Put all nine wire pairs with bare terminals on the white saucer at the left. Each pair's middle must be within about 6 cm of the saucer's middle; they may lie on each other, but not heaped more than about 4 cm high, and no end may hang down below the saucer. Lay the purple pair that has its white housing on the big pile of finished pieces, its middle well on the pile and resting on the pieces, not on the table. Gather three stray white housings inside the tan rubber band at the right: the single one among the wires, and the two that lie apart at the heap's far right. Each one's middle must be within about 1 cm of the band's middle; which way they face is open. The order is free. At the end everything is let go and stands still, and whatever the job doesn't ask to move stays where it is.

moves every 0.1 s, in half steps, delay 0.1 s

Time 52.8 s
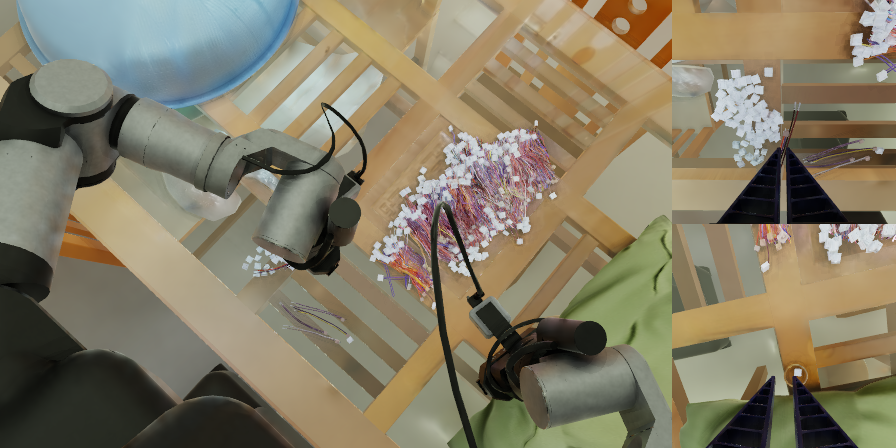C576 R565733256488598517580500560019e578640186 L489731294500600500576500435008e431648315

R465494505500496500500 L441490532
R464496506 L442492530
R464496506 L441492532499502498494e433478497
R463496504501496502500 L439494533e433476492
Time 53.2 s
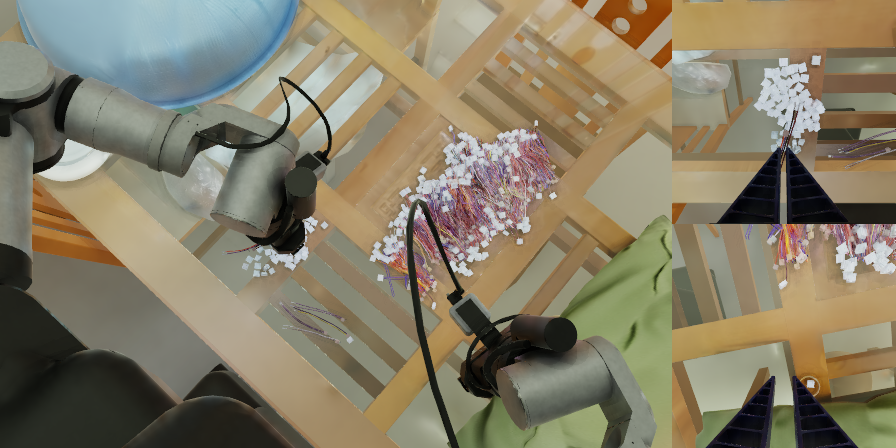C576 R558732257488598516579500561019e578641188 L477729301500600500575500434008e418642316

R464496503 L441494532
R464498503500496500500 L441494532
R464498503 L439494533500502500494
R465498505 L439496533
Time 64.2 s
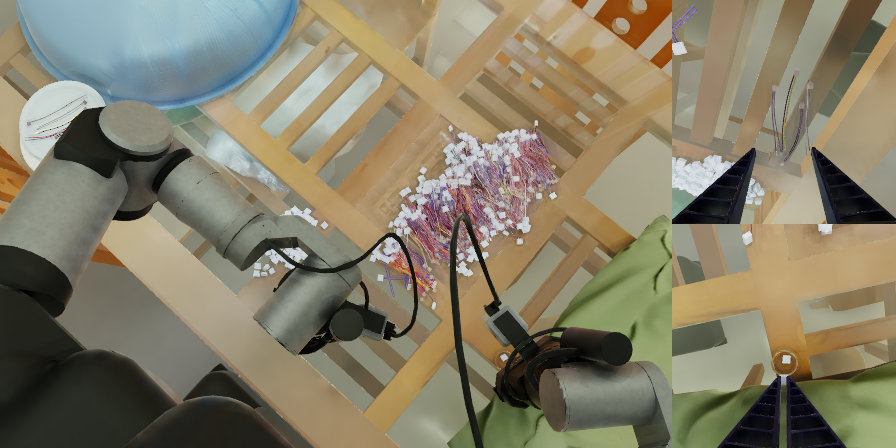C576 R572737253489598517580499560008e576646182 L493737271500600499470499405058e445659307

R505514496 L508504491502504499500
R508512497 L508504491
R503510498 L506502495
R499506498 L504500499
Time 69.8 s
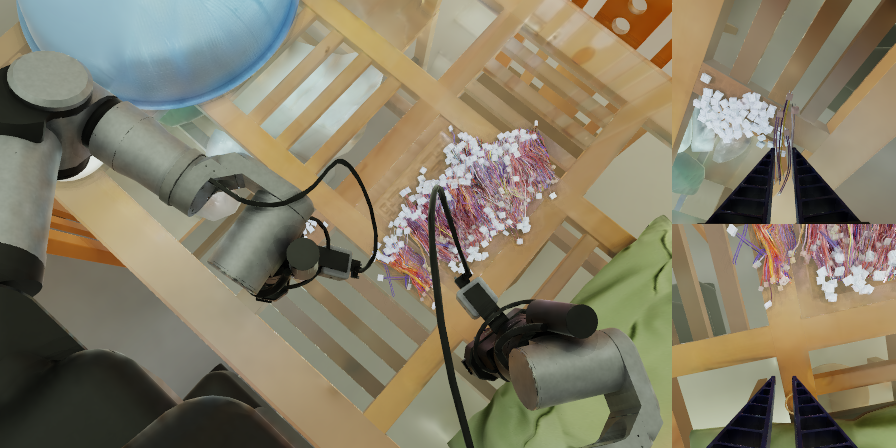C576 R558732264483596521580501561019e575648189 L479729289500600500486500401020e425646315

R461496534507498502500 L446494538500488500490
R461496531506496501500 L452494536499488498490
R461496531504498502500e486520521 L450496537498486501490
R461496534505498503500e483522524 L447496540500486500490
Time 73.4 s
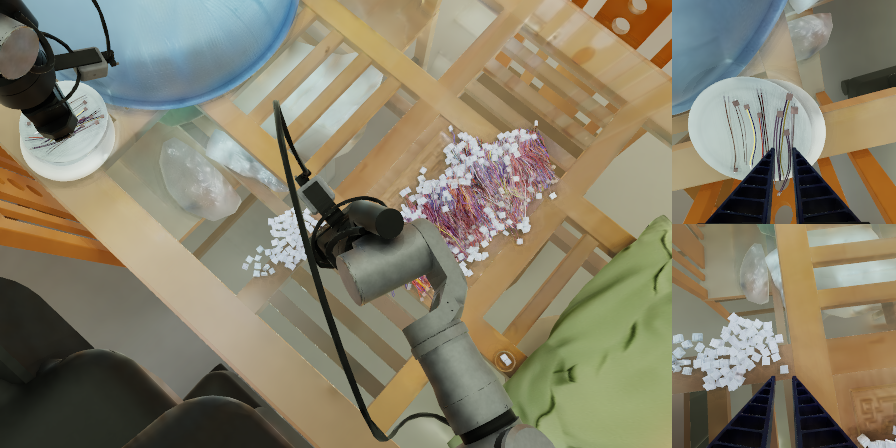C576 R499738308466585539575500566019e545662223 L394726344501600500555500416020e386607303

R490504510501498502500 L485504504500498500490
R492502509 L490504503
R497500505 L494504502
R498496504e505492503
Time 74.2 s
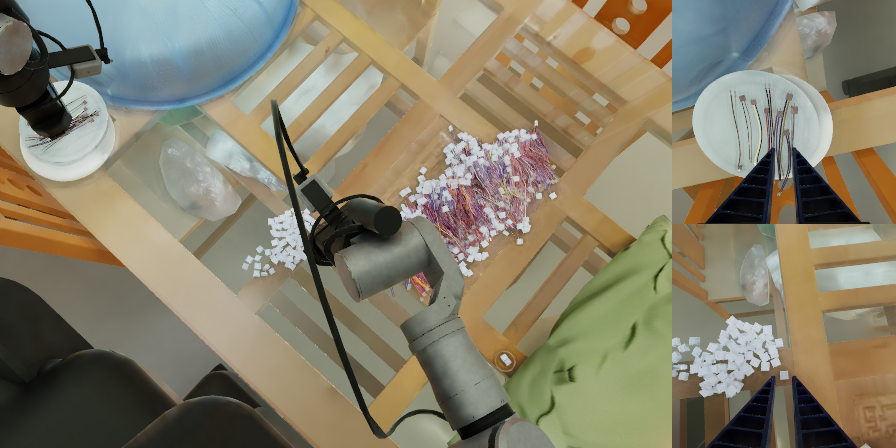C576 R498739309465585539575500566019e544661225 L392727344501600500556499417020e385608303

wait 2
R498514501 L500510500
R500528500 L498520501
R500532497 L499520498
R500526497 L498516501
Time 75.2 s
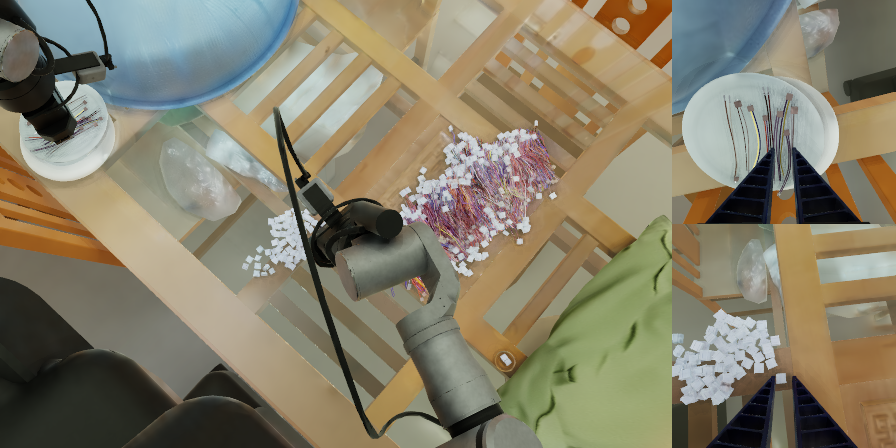C576 R498745310465585540575499566014e541663225 L392732345501600500556499417020e386611304

R499502498500500500492e507492502 L500500500500500500511
R503502498499500498492
R503502498500500500492
hold
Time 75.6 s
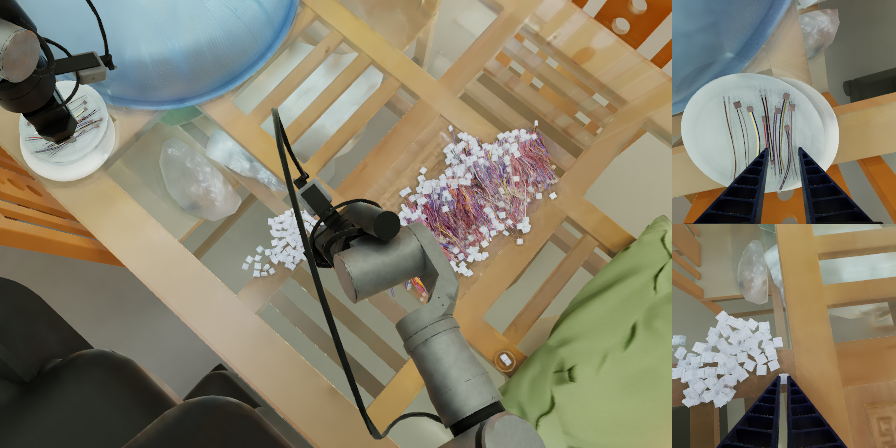C576 R498745310465585540575500566009e542662225 L392732345501600500556499417032e386611304

hold
R502466499 L500470500
R502432499 L500440500
R496442508 L501454504
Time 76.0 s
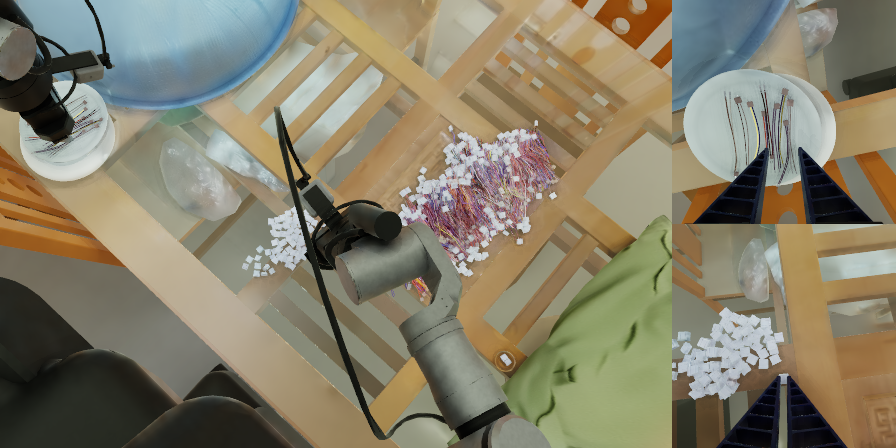C576 R499741309465585539575500566009e544661225 L392728344500600499556499417032e386610303

R494478505 L507486502
L506500498
L504500499
L504498499
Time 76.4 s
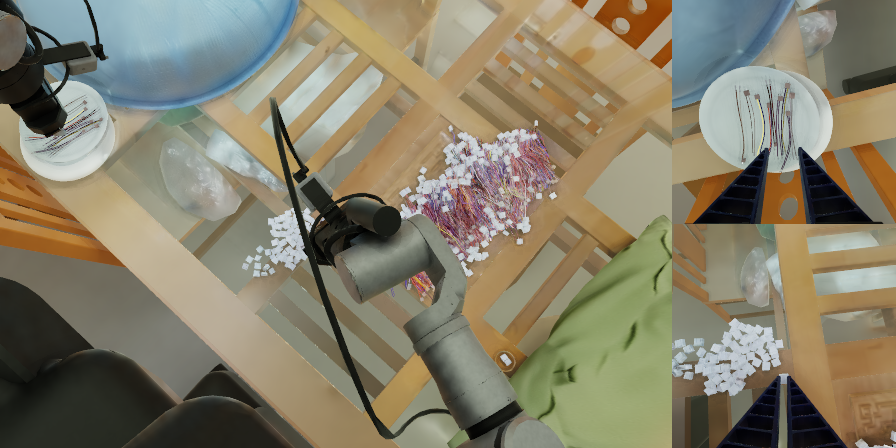C576 R498737309465585540575500566009e546659225 L391724345500600500556500417032e385606302

L504498499
L503498500
hold
hold
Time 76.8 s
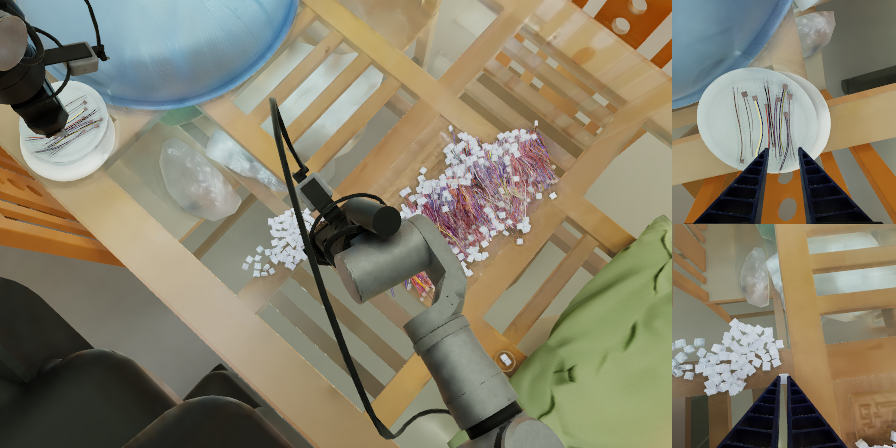C576 R498736309465585540575500566009e547659225 L392724344501600500556499417032e385606302

hold
R519480485497514500492 L500498500
R538462470496526501492 L500494500
R525470477497516500492 L500494500
R526482474497518500492 L501494502
R541484465496528501492 L500494500
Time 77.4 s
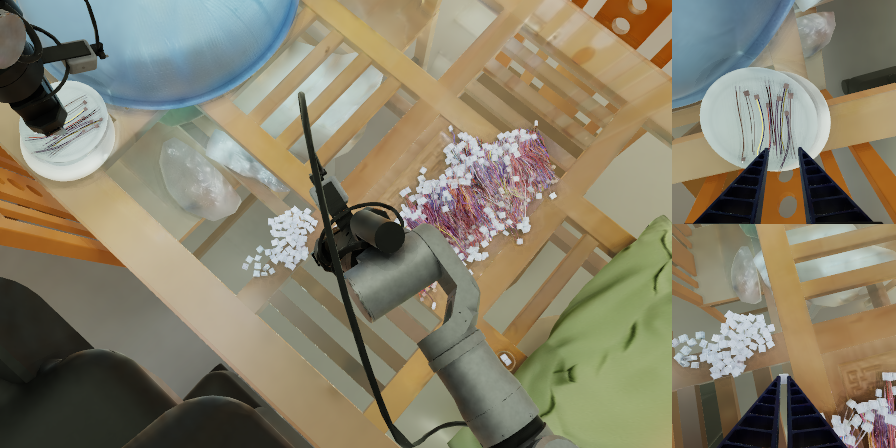C576 R504731305471586542584501555009e553658220 L392723344500600500556499417032e385605302

R552488456494534502492 L500492500
R548488457494534502492 L500492500
R548492457494532502492 L500492500
R548494457494532502492 L500492500
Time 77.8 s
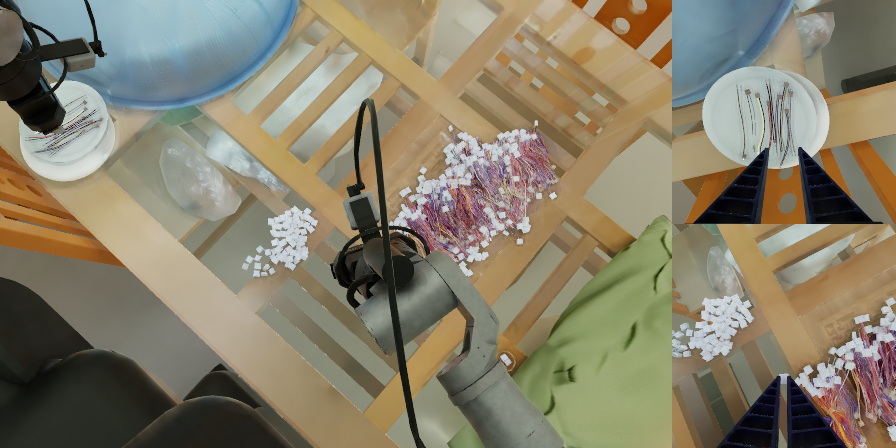C576 R515729296481588544594504533009e559658212 L392722345501600500556499417032e385604302

R549496456493534501492 L500492500
R549496456493534501492 L502492499
R549496459494532502492 L502492499
R550498457494532502492e508516458 L500492500
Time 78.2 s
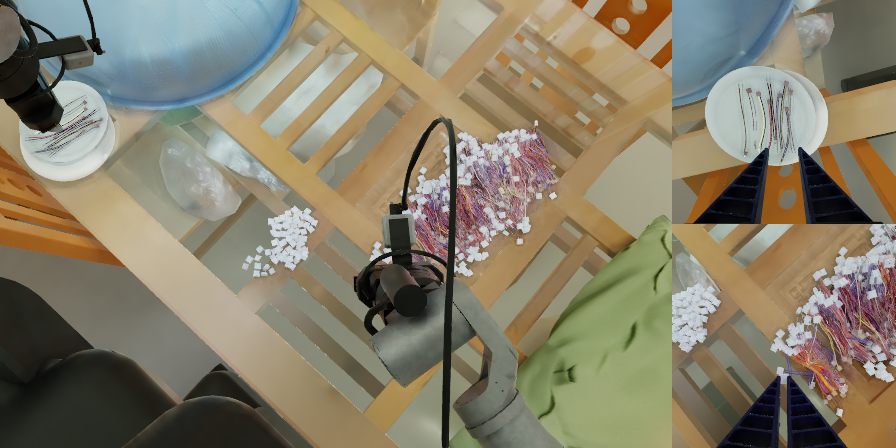C576 R525728287492590543600506508009e563659205 L392720344501600500556499417032e385603301

R552500456494534499492e504518461 L500492500
R549502456493536501492 L500492500
R550502457493534501492 L500492500
R552504459494534502492 L500492500
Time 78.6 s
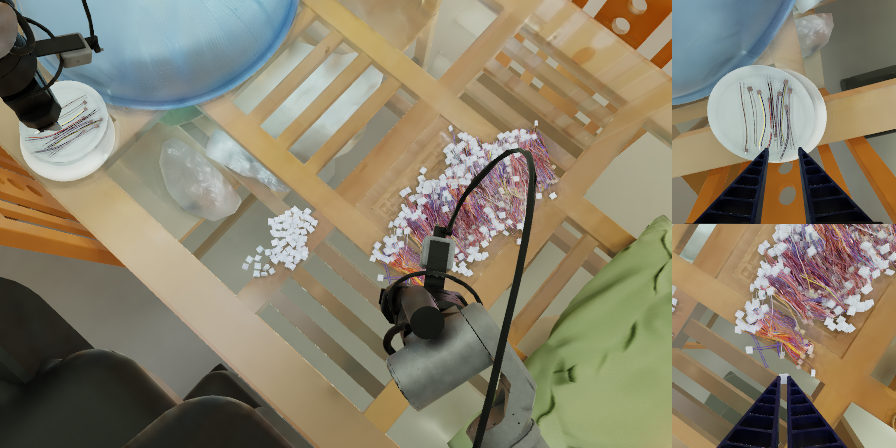C576 R536729278502592540598505482009e565661197 L392719344501600500556499417032e385601301

R552506456494534502492 L501492502
R552506456493534501492 L502492499
R552506456493534501492 L500490500
R552508456494534499492 L500492500
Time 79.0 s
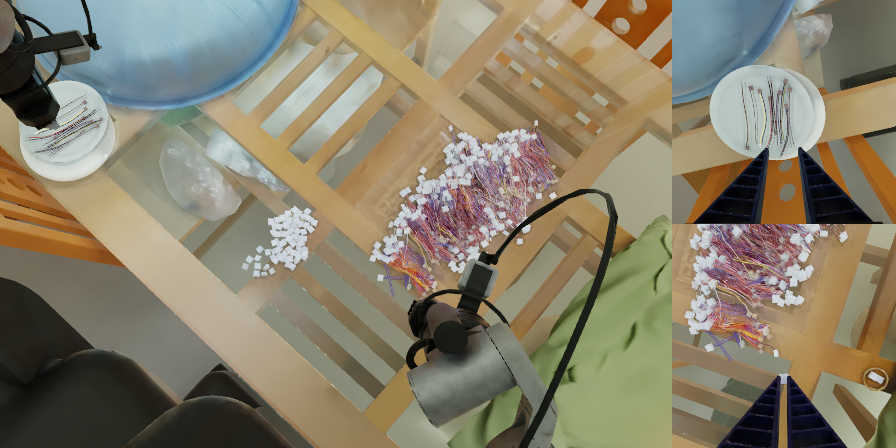C576 R547730269511594534590505458009e567661190 L392717344501600500556499417032e385600300

R554510455494536499492e497512467 L500492500
R551512455493534501492e496512470 L502492499
R550516457494534502492 L500492500
R549516461494532502492 L500492500
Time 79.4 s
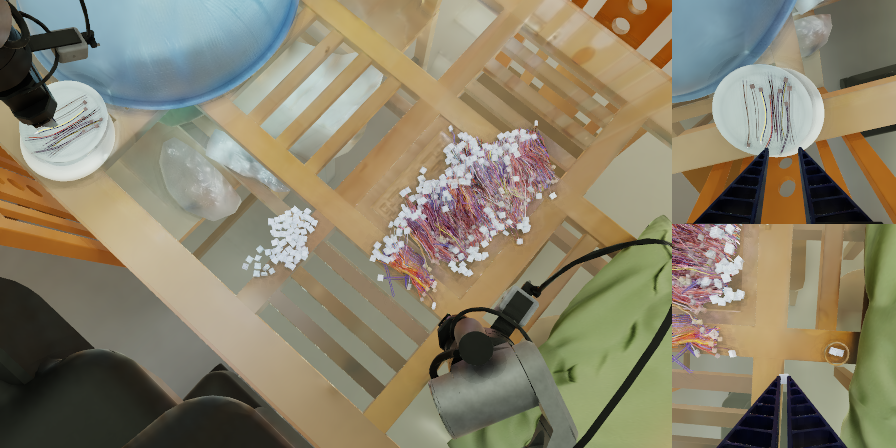C576 R558732260518595526577503436009e567662185 L392715344501600500556499417032e385599300

R533512471496522501492 L500494500
R522514480496514501492 L500482500
R518518483497512500492 L502472499
R517518486497510500492 L501470502
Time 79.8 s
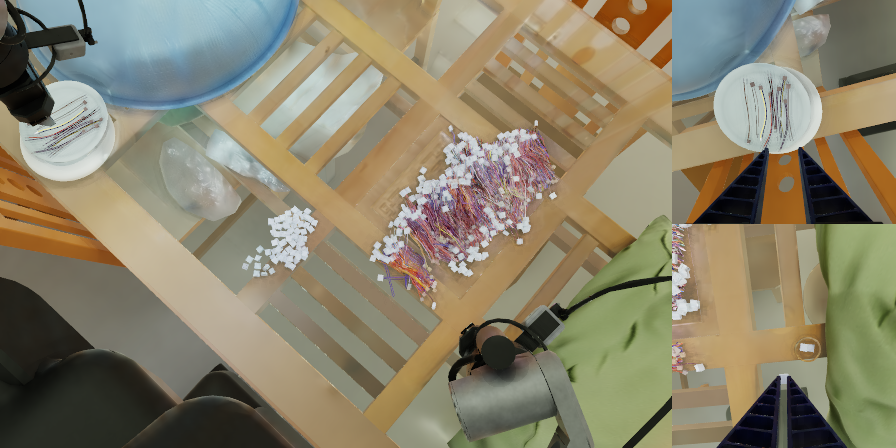C576 R564735255521596520567501426009e567662181 L392712344501600500556499417032e385597299

R511514488498508501492 L503476500
R511510491498508501492 L500482500
R509510493498506501492 L500486500
R506508495 L500488500
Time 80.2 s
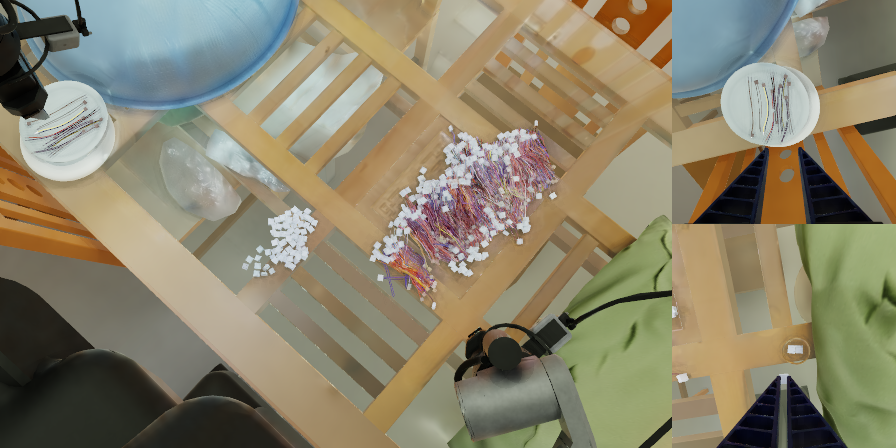C576 R566737253522596518563500422009e567663180 L392708345501600500556499417032e386594297

R505508493500504500492 L500486500
R508508494500506500492 L500486500
R508508494 L500488500
R505504496 L500494500
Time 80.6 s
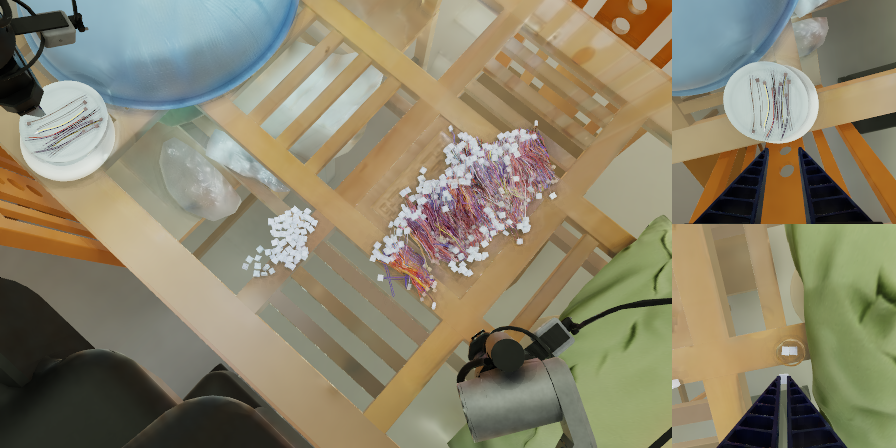C576 R568739252522596517560500420009e566663180 L392705345500600500556499417032e386593296

hold
hold
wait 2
R508510501
R516520500
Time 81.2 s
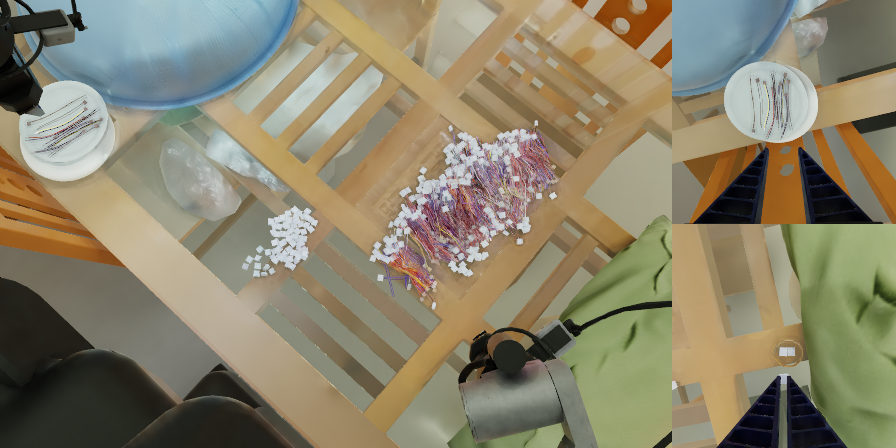C576 R568739252522596517560500420008e566663179 L392704345501600500556499417032e386592296

R513522500
R504520502
R501514502
R501510502
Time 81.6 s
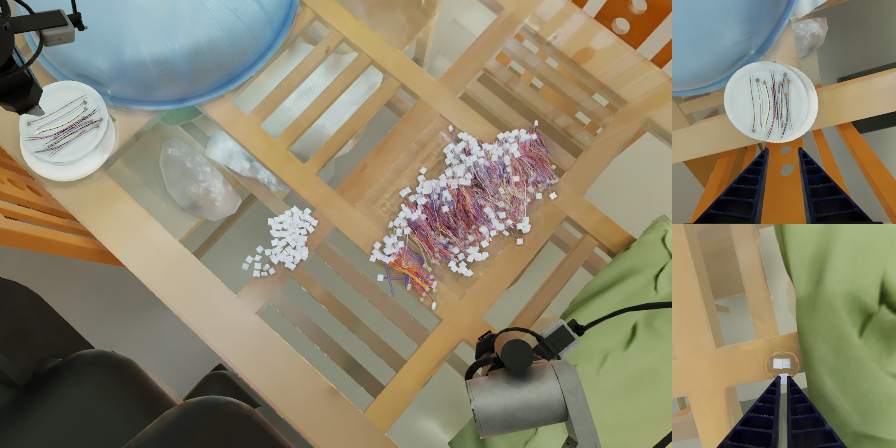C576 R571743252522596517560500420008e566664179 L392704345501600500556499417032e386592296

R501506504
R501504504
R499500506500500500514
R498500504500500500508
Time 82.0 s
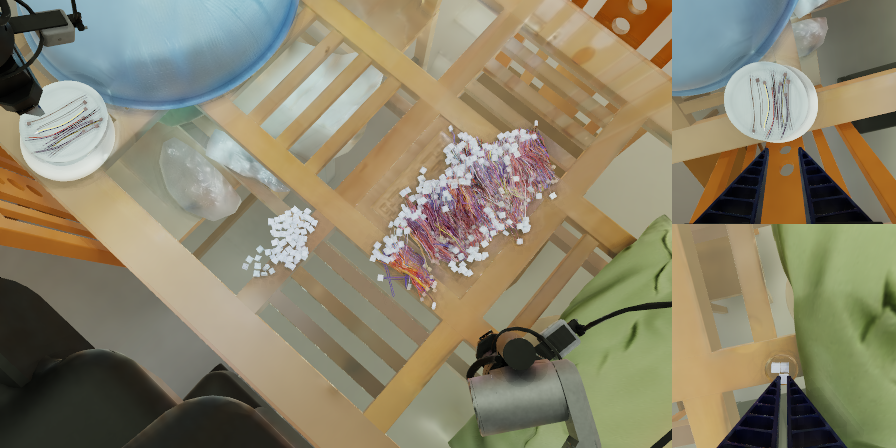C576 R571744252522596517560500420009e566664180 L392704345501600500556499417032e386592296

R497500502500500500505
hold
hold
hold
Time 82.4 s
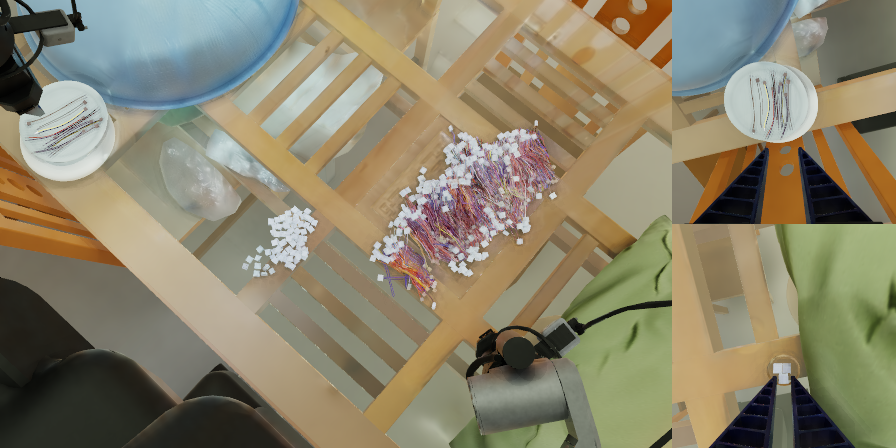C576 R571744252522596517560500420016e566664180 L392704345501600500556499417032e386592296

R500470500
R500440500
R505416506
R502412506
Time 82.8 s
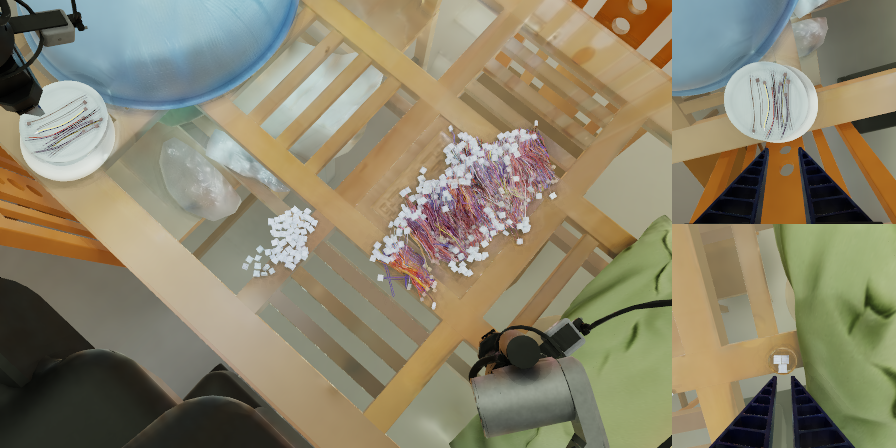C576 R571737252522596516560500420016e567662180 L392704345501600500556499417032e386592296

R502446506
R502482506
hold
hold
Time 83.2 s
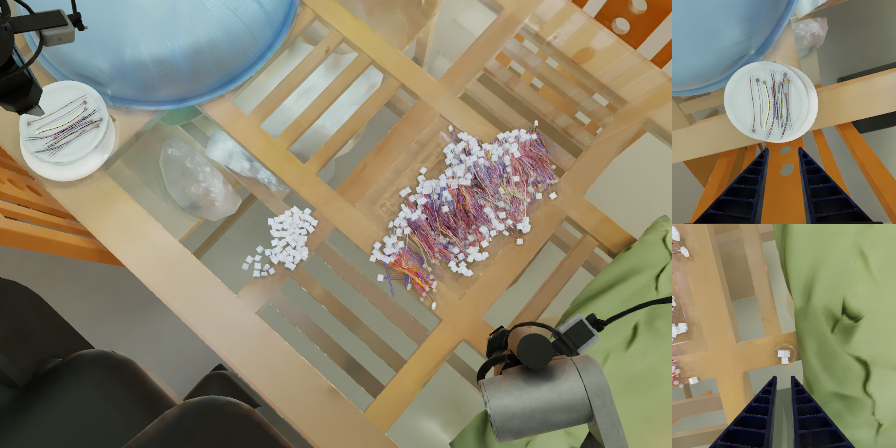C576 R571728252522596517560500420016e570659180 L392704345501600500556499417032e386592296

hold
hold
hold
hold
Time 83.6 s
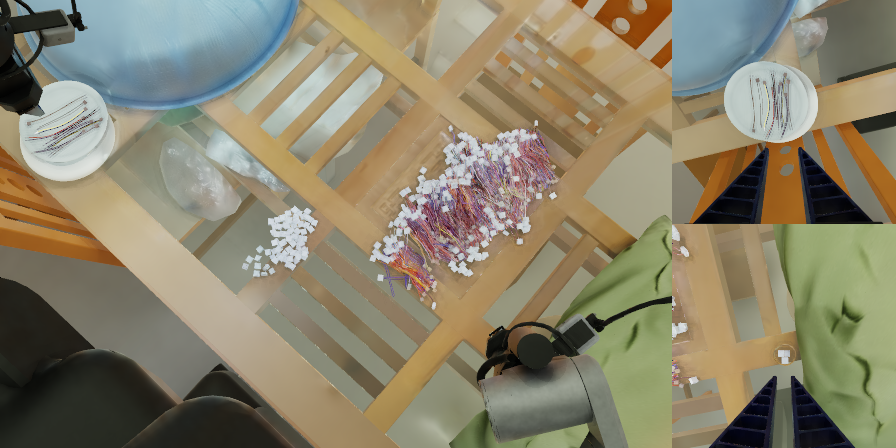C576 R571728252522596517560500420016e570659180 L392704345501600500556499417032e386592296

hold
hold
hold
hold
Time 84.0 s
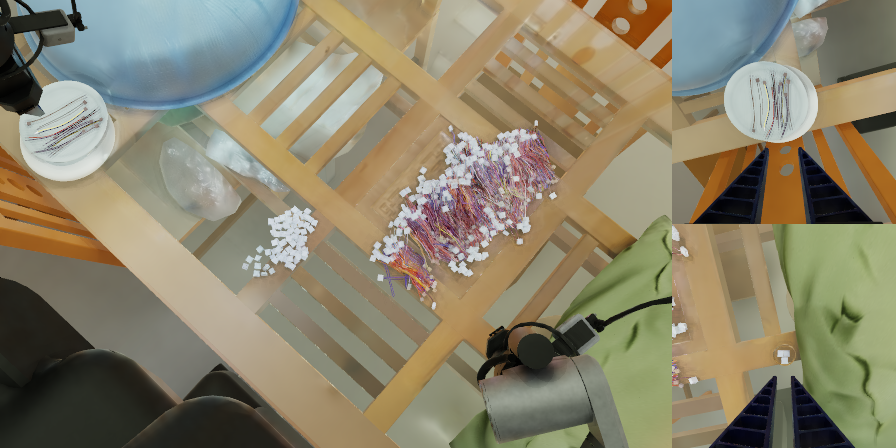C576 R571728252522596517560500420016e570659180 L392704345501600500556499417032e386592296

hold
hold
hold
hold
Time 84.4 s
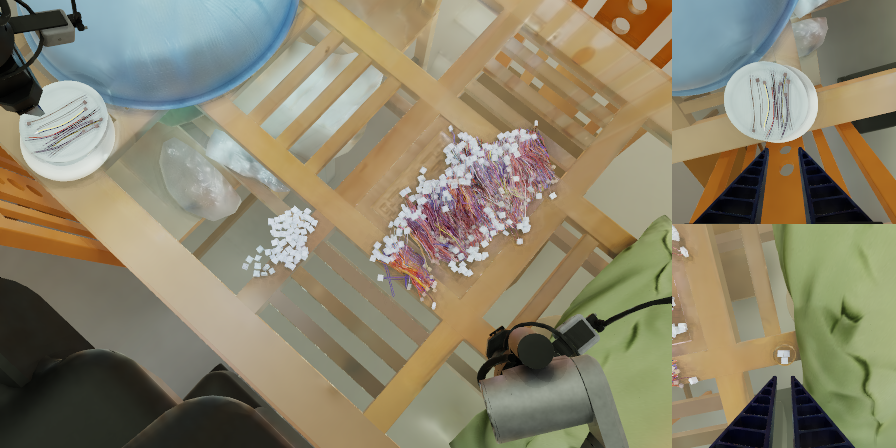C576 R571728252522596517560500420016e570659180 L392704345501600500556499417032e386592296

done
